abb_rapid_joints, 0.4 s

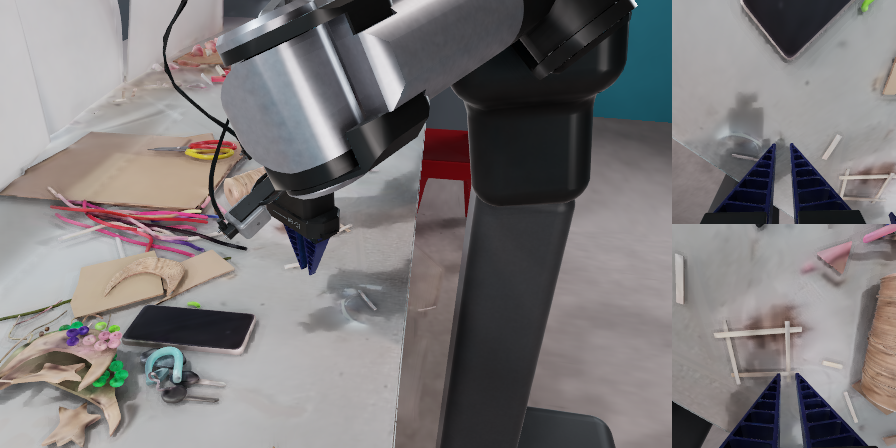R joints -79 -40 78 -108 -74 82 -50, 289 -62 51, 1 2 -100, 74 -67 -1, 18. L joints -56 66 -66 -131 68 81 -41, 238 169 58, 0 0 -100, 78 -62 0, 17. Camera 71 831 520, 16 -85 -50, -98 -19 0
T_ROB_R: MoveAbsJ [-79.0,-39.6,78.3,-108.3,-74.1,81.8,-50.3], vmax, fine, tool0;
T_ROB_R: g_MoveTo 18.3;
T_ROB_L: MoveAbsJ [-56.2,65.7,-65.7,-131.3,68.1,81.2,-41.4], vmax, fine, tool0;
T_ROB_L: g_MoveTo 17.4;

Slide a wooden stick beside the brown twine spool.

T_ROB_R: MoveAbsJ [-82.1,-40.6,75.6,-109.2,-78.6,85.0,-50.3], vmax, fine, tool0;
T_ROB_R: g_MoveTo 18.2;
T_ROB_L: g_MoveTo 18.7;
